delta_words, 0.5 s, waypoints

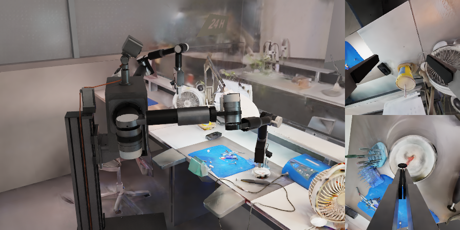R 444 812 1482, 9 97 22, -33 24 -91, 1. L 39 602 2041, 1 100 0, -15 0 99, 82. Base. Camera 861, 0 34 94, 100 0 0

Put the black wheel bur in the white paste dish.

R right 17 down 2 near 2 tipaway 1 cw 4 tipright 1 close 1 L close 1
